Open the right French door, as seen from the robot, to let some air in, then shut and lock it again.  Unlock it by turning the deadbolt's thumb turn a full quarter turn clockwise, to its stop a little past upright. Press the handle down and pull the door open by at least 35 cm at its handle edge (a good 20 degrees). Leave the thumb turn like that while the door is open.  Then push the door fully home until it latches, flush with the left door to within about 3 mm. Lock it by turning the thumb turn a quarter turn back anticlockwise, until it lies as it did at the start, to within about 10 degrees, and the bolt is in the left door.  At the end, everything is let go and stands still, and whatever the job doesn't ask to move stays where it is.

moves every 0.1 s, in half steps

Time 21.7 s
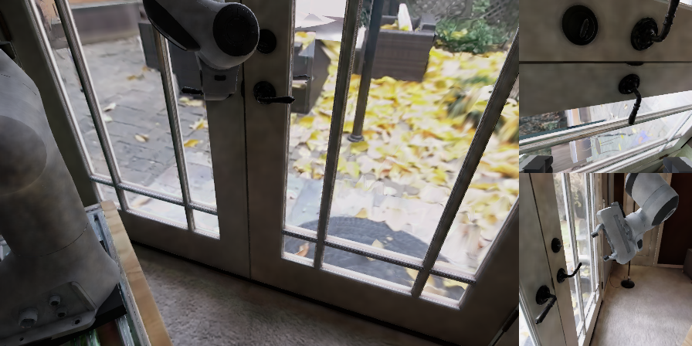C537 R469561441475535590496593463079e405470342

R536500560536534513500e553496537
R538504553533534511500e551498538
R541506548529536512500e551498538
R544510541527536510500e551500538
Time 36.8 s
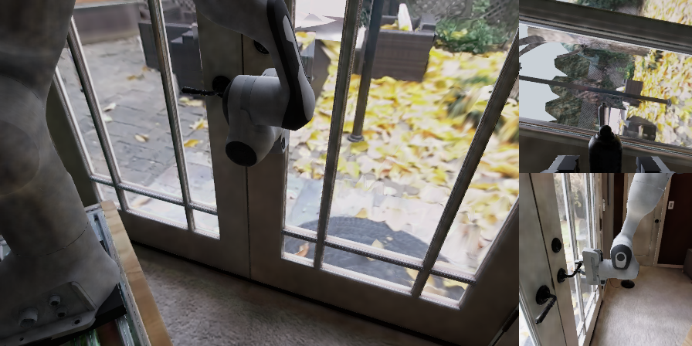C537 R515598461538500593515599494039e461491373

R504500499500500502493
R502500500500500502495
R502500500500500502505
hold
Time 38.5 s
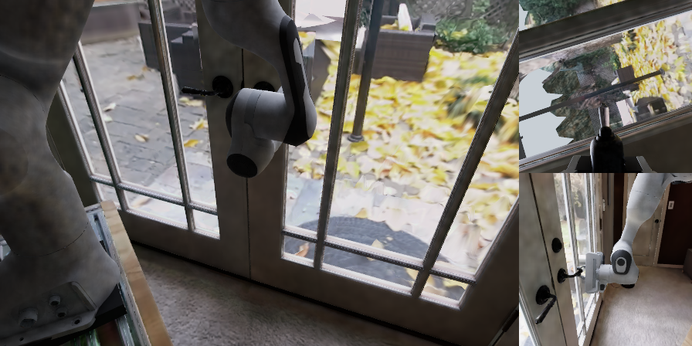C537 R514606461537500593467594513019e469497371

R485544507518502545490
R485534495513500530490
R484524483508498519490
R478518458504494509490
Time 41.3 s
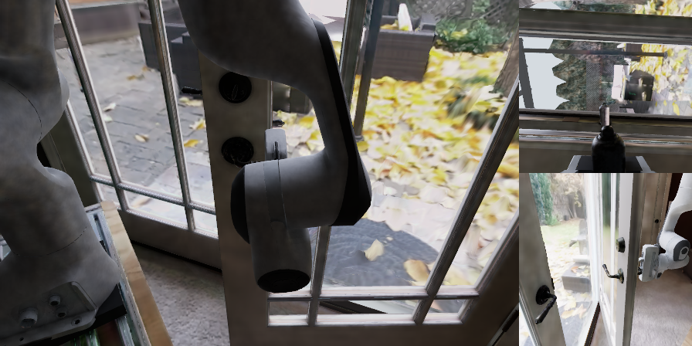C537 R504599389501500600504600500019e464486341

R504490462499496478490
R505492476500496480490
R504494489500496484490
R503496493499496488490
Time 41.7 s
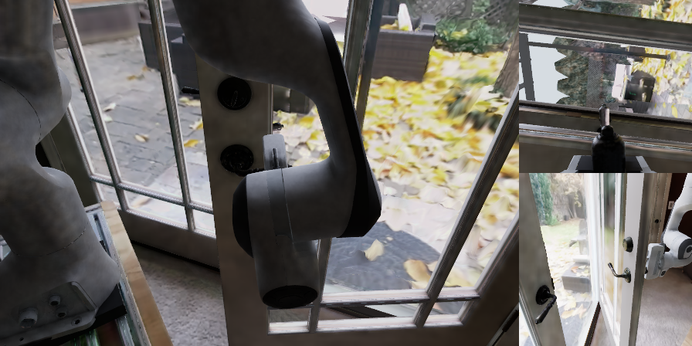C537 R504598383499500600510599500019e464486339

R505496495499496488490
R504498491500496490490
R505498485500498490490
R506498480500498492490
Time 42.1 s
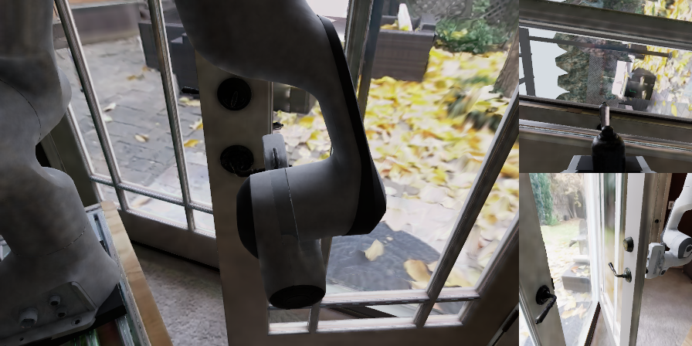C537 R504598383496500600513599500019e464486339

R506498480500500492490
R506500482501500494490
R505500487501502494490
R507500492501502494490
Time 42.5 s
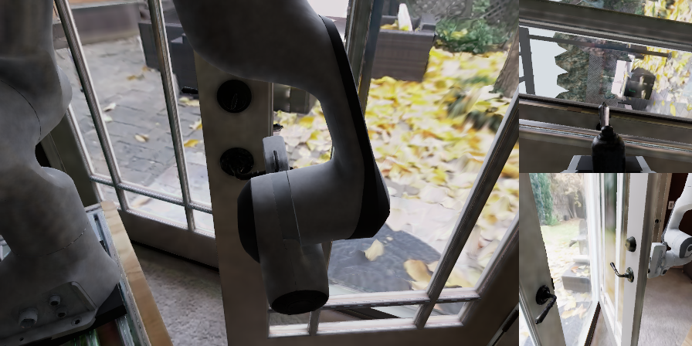C537 R504598380496501600513599500019e464486338

R505500497503502493490
R504500499503500493490
R504500501503500493490
R504500501503500493490
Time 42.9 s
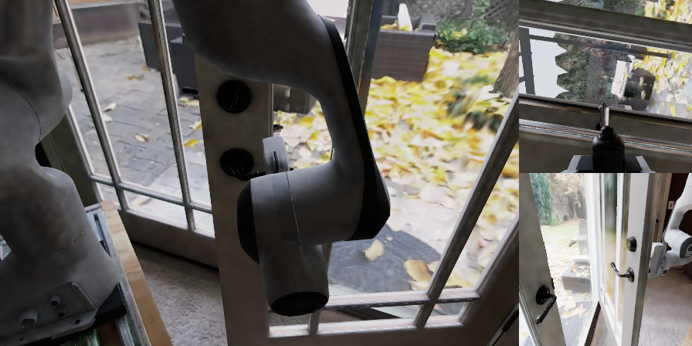C537 R504598380496501600514599500019e464486338

R504500501
R504500501
R504500501
R504498501
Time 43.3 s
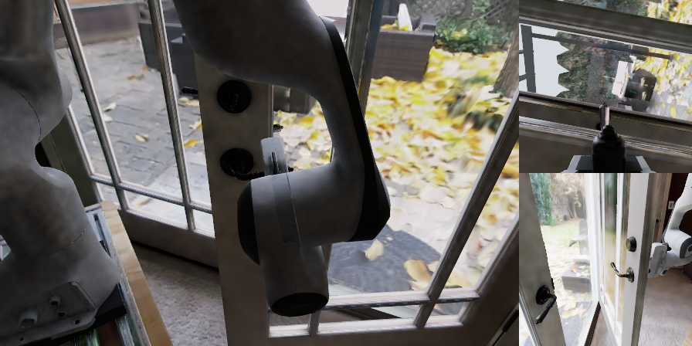C537 R504598380496500600516599500019e464487338

R504500501
R504500499
R504498509500502502490
R504498520500504502490
R502500545500508502490
R502500571500512502490
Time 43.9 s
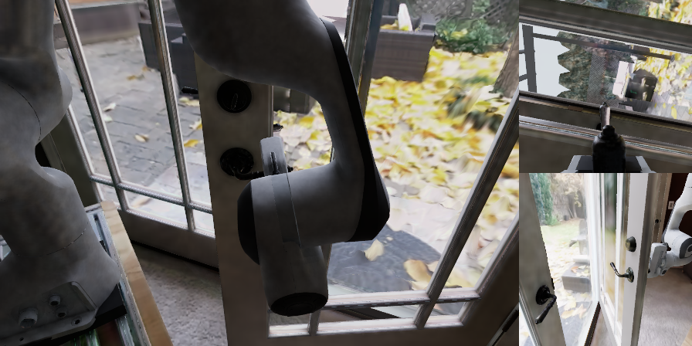C537 R504598381497499600517599501019e464487338

R499500598498516502490
R500500619497516503490
R502500618495514503490
R504498618492514502490
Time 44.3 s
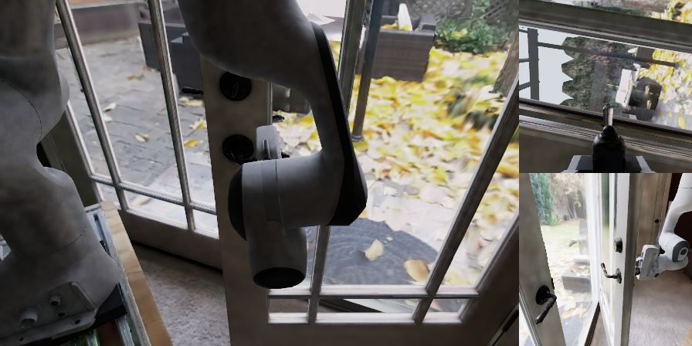C537 R503598395503496600517599504019e464487343

R506498611490516502490
R509498603488520503490
R508498564489518505490
R509500557489520505490
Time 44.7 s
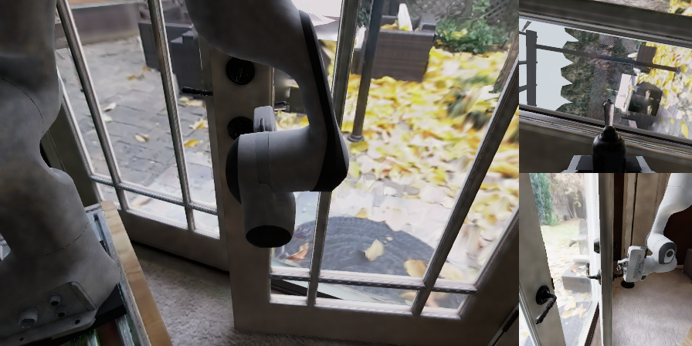C537 R504598413507496600518598503019e464486350

R510500553491520506490
R511502559491522506490
R509502541491518506490
R512502553491518506490
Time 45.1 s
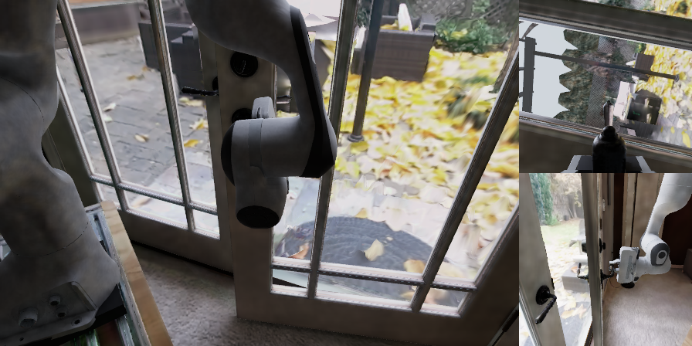C537 R505597422514496599519598501019e463486354

R514502562492518508490
R517502574492520508490
R519502586492518508490
R521502596493518506490
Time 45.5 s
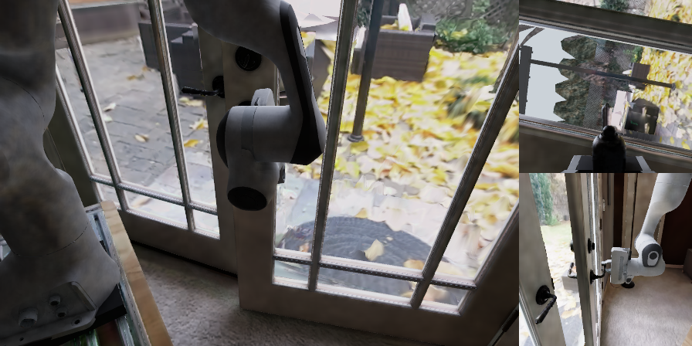C537 R507597433523497597518598498019e462486358

R521502585493514506490
R523502587495514505490
R523502585495514505490
R519502559495512505490
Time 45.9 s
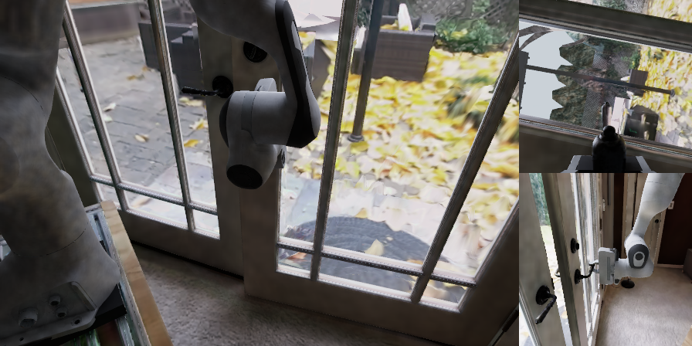C537 R510597447529498596518598497019e462488364

R518502553495512505490
R516502544495512505490
R513502532495512505490
R512502528495510505490
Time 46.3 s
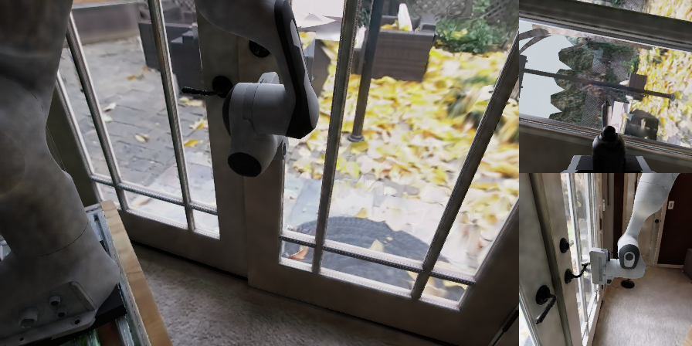C537 R512597455532498595517598496019e463490367

R512502524495510505490
R511502520495510505490
R508502517495508505490
R507502515495508505490
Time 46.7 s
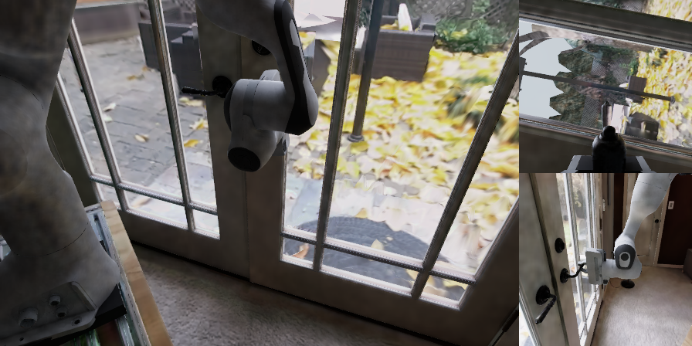C537 R513597458534498594517598496019e464491369

R507502513495508505490
R507502513495508505490
R507502513495508505490
R507502513495508505490
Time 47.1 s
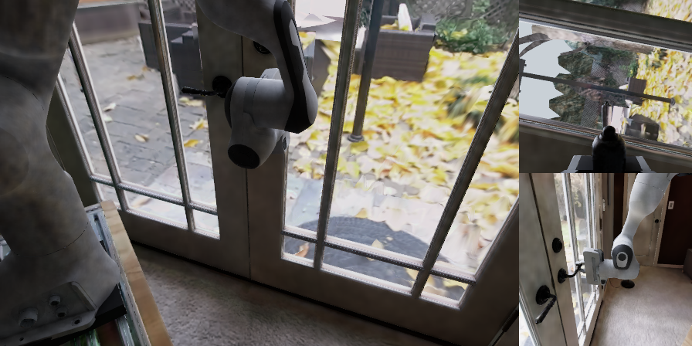C537 R514597461536498593517598496019e464492370

R506502507495506505490
R505502503495506507490
R502502502495504505490
R502502502495504505490
R502502502495504505490
R502502502495504505490
R502502502495504505490
R502502502495504505490
R502502502495504505490
R502502502495504505490
R502502502495504505490
R502502502495504505490
R502502502495504505490
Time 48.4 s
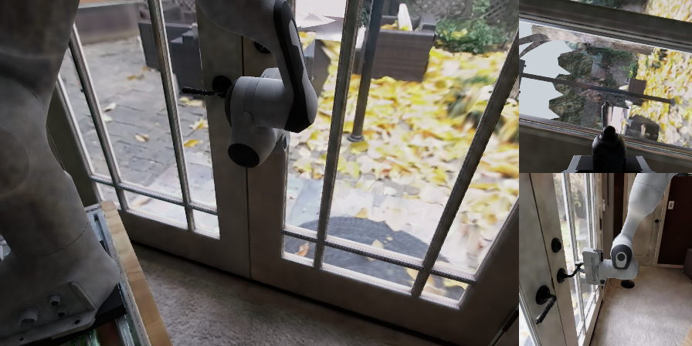C537 R515597461536498593517598496019e464492370

R501502496499504515540
R498502490503504522540
R490502472509504539540
R475504452511502551525
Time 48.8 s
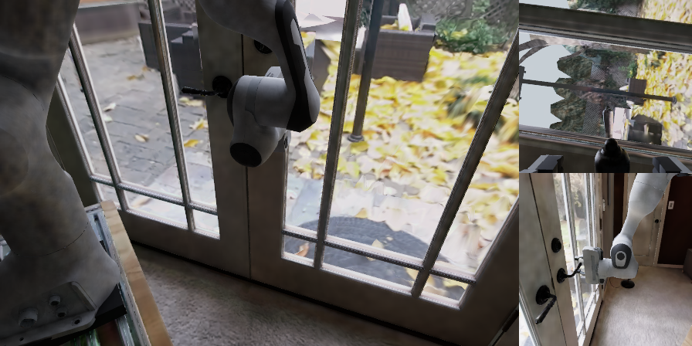C537 R517597461537497593509600499066e464492369

R459496435515502558510
R444486424518500562505
R432462427518498562500
R426444435518496562500
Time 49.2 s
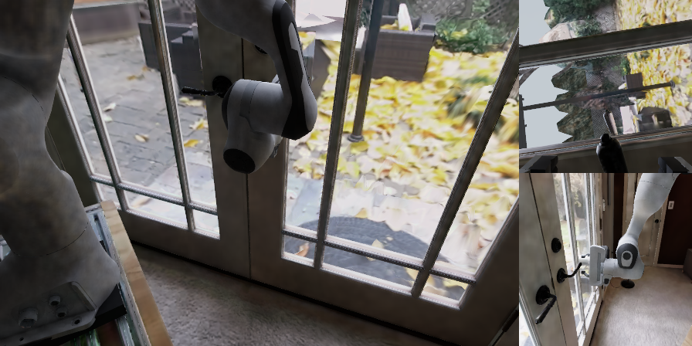C537 R515595454540497592483598511072e463489365

R422430454515494560500
R423424466515494560500
R424428480513494561500
R429436485512498563500
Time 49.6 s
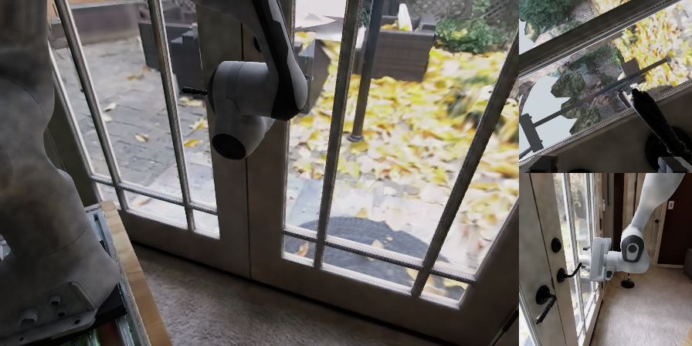C537 R508584453537495593457588522072e453482362

R433444492512500563500
R436450496512500563500
R441458501512500563500
R446464504510500563500
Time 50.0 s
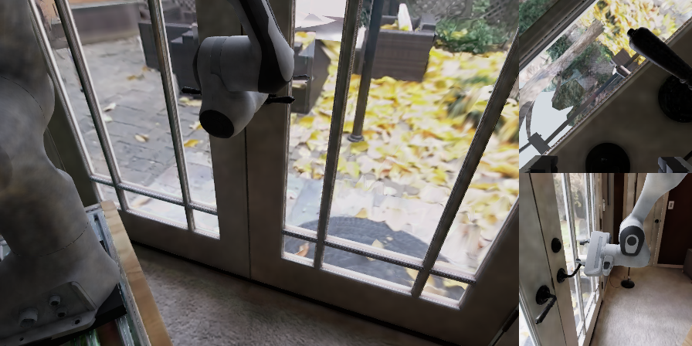C537 R503574457536495593434569530072e443477361

R451470509510502561500
R456472514510502561500
R462478521512502561500
R469484527512500563500
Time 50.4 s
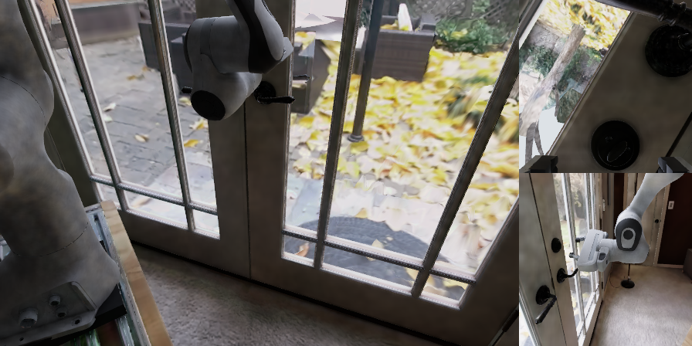C537 R500567462537495593418546535072e437474361

R478492530512500563500
R486498530512500563500
R492506528512502563500
R494514526511502559500
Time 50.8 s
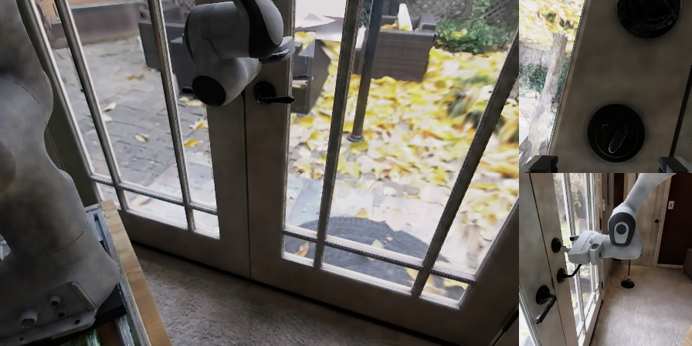C537 R500563468536495593409519537072e436474361

R490522521507502550500
R491528516504502546500
R491532514504502544500
R491530514503500542500
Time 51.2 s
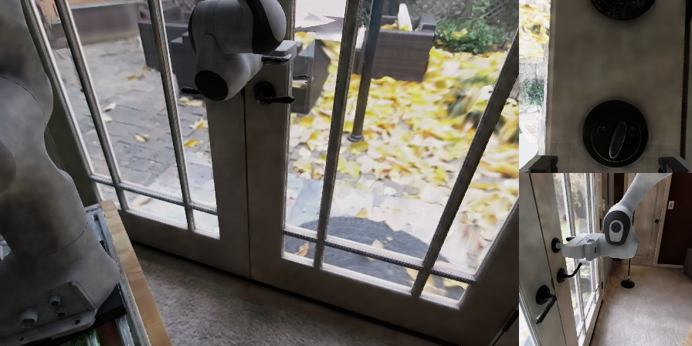C537 R501562472537495593407500537072e438475362

R488528511502500536500
R488528511503500542500
R488528511505500548500
R487528507504500544500
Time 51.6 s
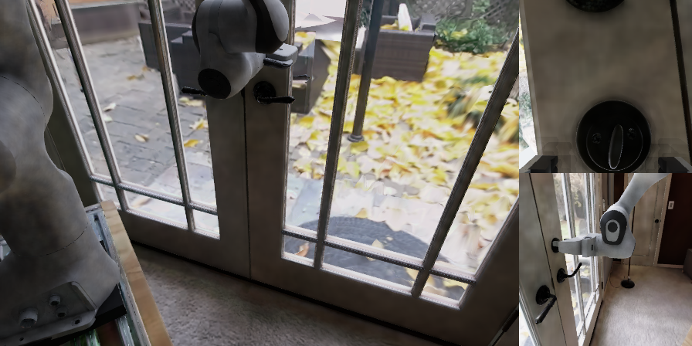C537 R502562474537495593408483535072e440476363

R486528503499502533500
R483528498497502523500
R482528494494502518500
R482528492493502516500
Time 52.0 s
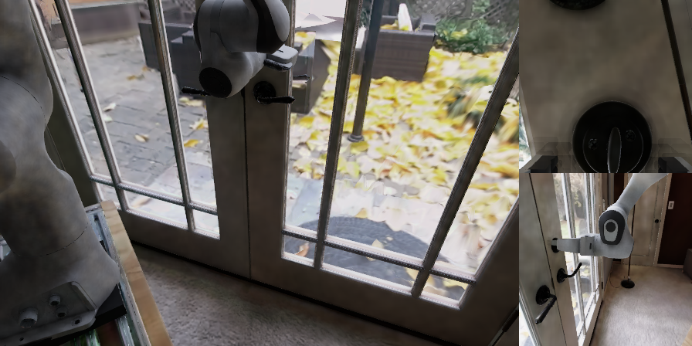C537 R502563475537495593409476535072e441477363

R482526492493502516500e501498494
R484522493494500512500
R488514492495500507500
R495510489
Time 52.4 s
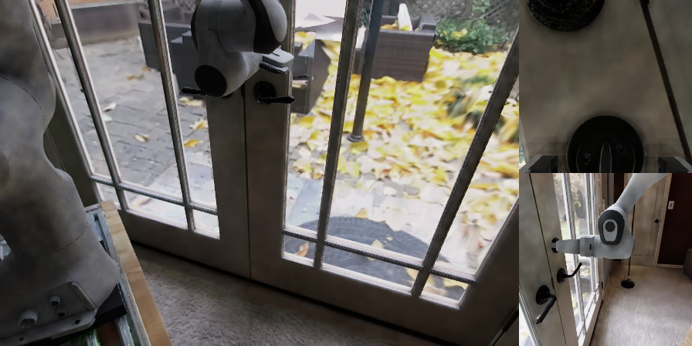C537 R501565475537500593411472536072e442477363

R498506490
R497502495
hold
R498496498
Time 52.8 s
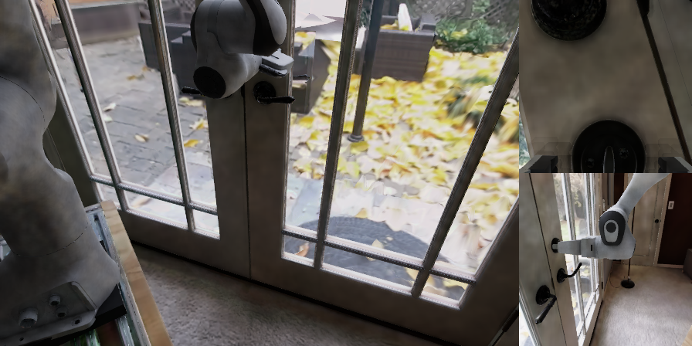C537 R500566475537501593411472536072e442477363

R500496500
R500496498
R500496498
R500496500
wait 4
R500496500502500498494
R500496500500500498494
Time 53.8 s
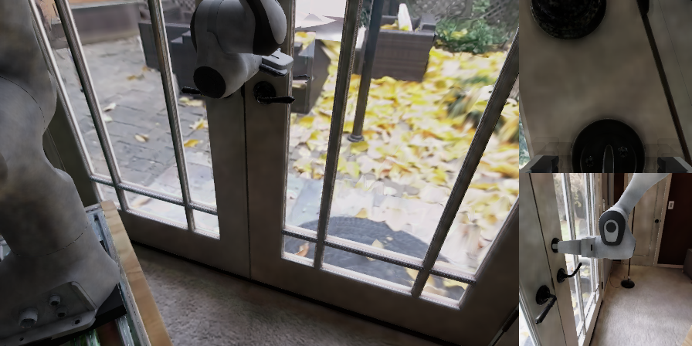C537 R500566475537501593411472536065e442477363

R500498498500500498489
R500498498500500498489
R500500498500500500489
R498502498500500500489
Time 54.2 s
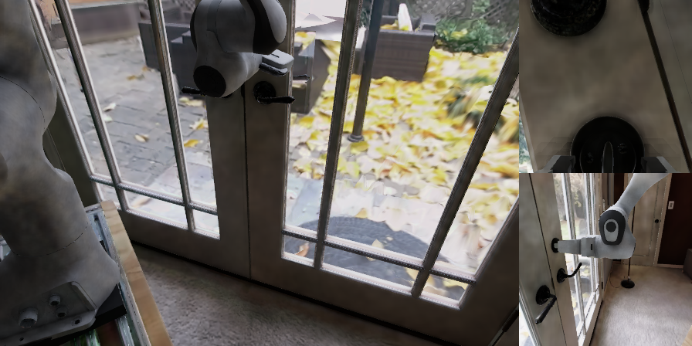C537 R500565475537500593411472536047e441476362

R498502498500500500494
R498502498500500500489
R500502498500500500492
R500502500500500500489
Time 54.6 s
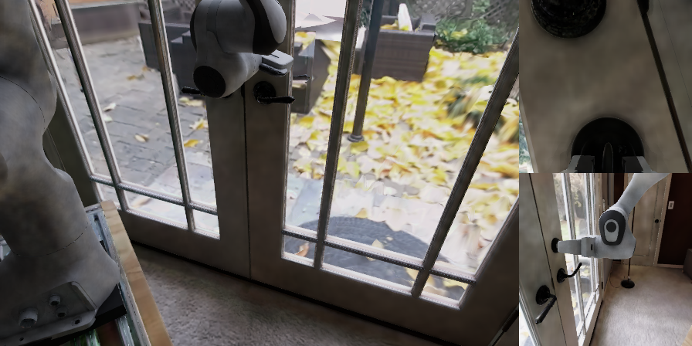C537 R500566474537500593411472536021e441476362

hold
hold
hold
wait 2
R500500500499500496494
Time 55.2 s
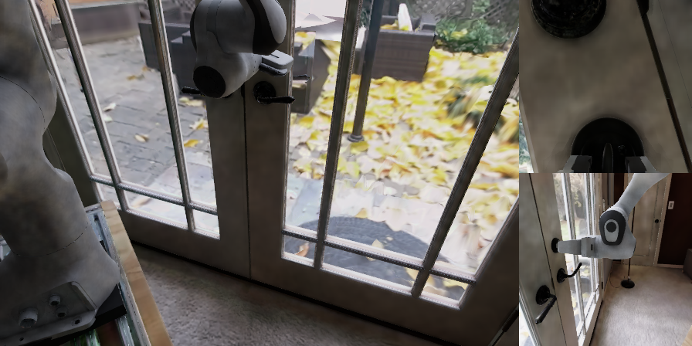C537 R500566474537501593411472536023e441476362

R500500500498500492494
R500500500481500453490
R500500500467500415500
R500500500454500385494
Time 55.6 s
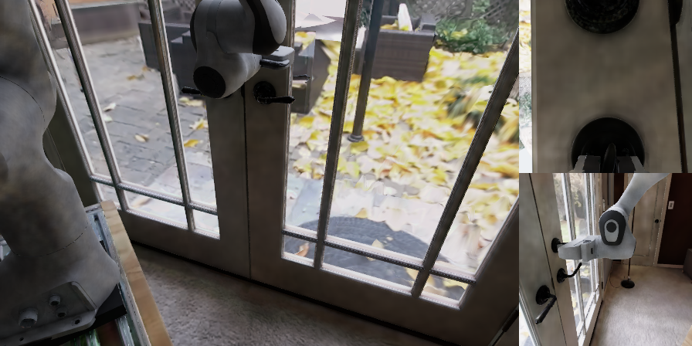C537 R500566474537500593407502537011e441476363

R500500500448500370500
R500500500445500363495
R500498500442500359495
R500498500442500357495
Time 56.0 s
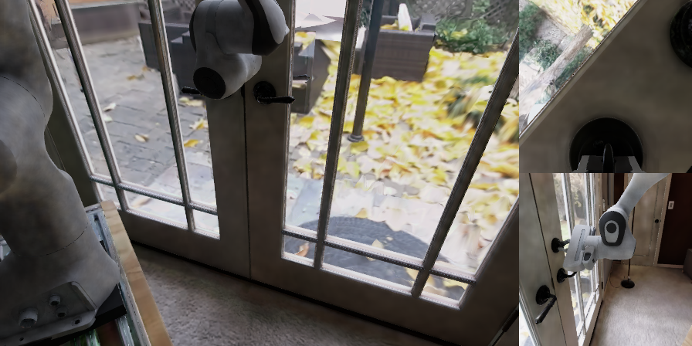C537 R500566474538500593434571526007e440476363

R500498500441500355495
R500498500459500399504
R500498500474500440500
R500498500488500472500
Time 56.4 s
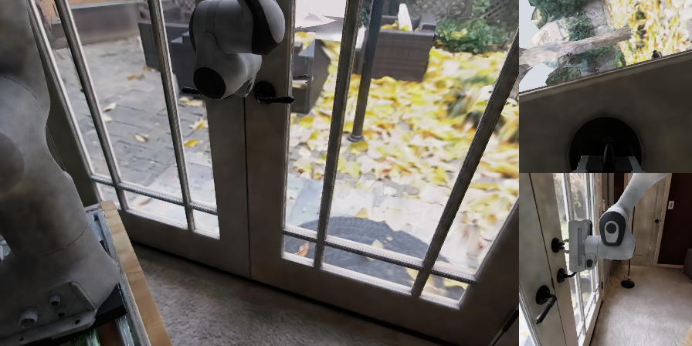C537 R500566474538500593475596510008e440476364

R500498500495500487500
R499500496500500498540
R496500493501500506540
R486500464501500506540
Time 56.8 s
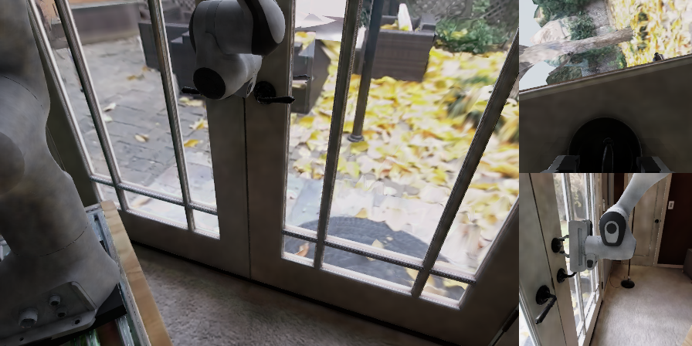C537 R500566474538501593478597508047e439476364

R475498444501500506538
R474496440503500505523
R473492436503500503509
R476490440
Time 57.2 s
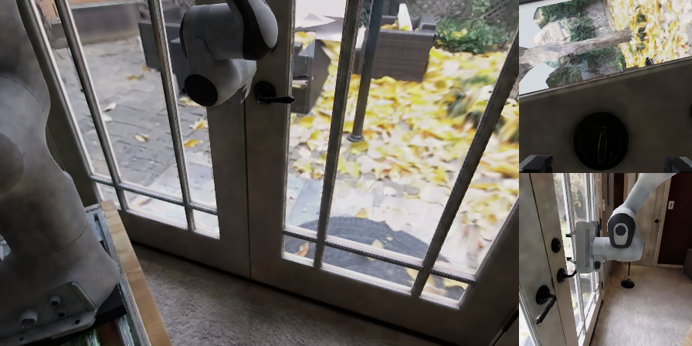C537 R497567467538501592477597509079e434474362

R480490445
R484492454
R486492464
R488492472
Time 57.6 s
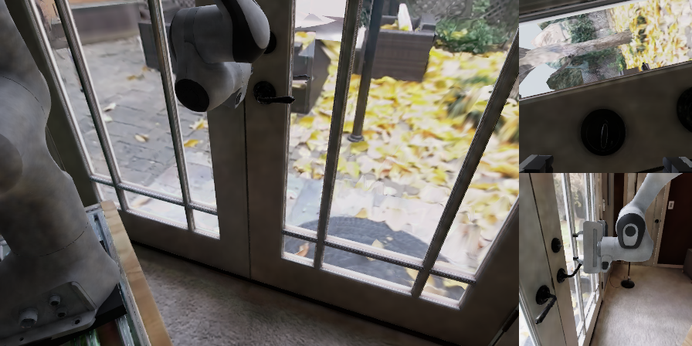C537 R494567460539500592478597509078e429472359

R490494475501498506500
R491494477501496506500
R493494477503496503500
R493494477
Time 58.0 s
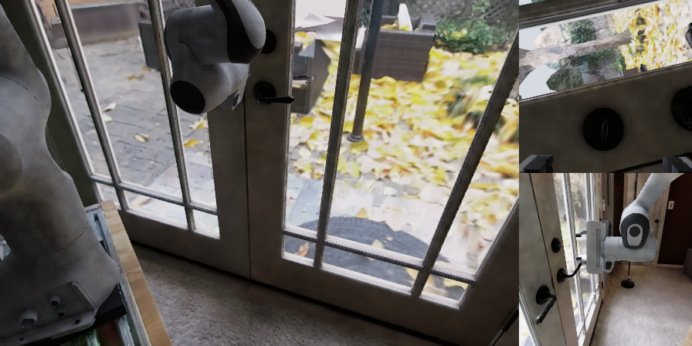C537 R493566457539501592478597509078e426472358

R494494481
R495496487501496504500
R496494493501496504500
R497494497501496504500
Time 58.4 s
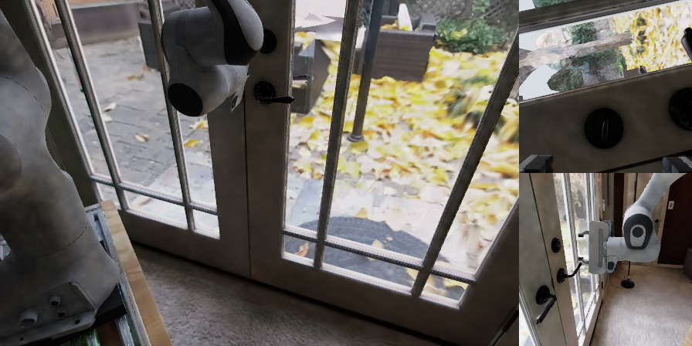C537 R493566456540500592478597509078e425471358

R498494498501496506500
R498496498501496506500
R498496498501496504500
hold
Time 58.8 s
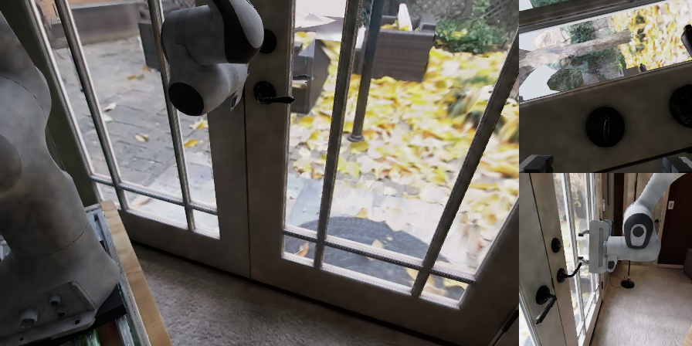C537 R493566456539500592476597510078e424471357

hold
hold
hold
hold
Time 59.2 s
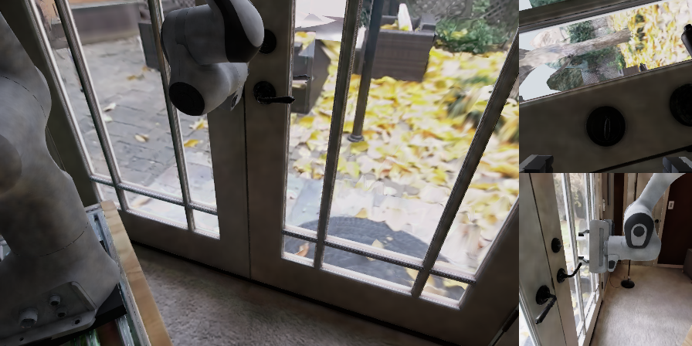C537 R492566455538500592476596510078e424471357

hold
hold
hold
hold
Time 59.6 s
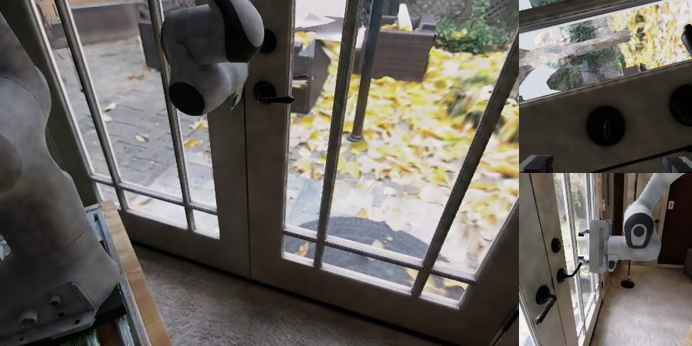C537 R492566455538500592476596510078e424471357

hold
hold
hold
hold
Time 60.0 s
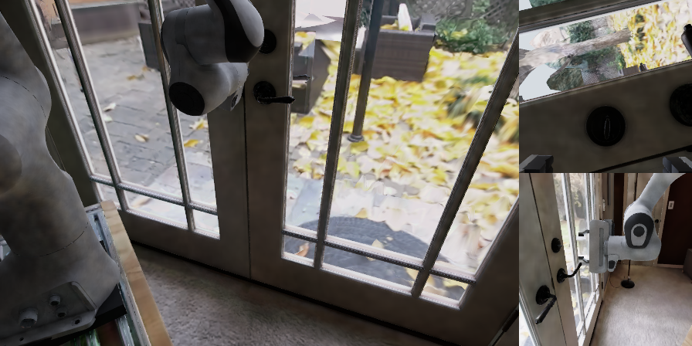C537 R492566455538500592476596510078e424471357

hold
hold
hold
hold
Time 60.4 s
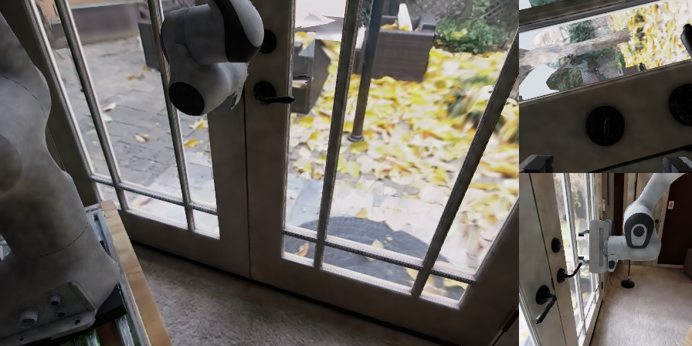C537 R492566455538500592476596510078e424471357

done
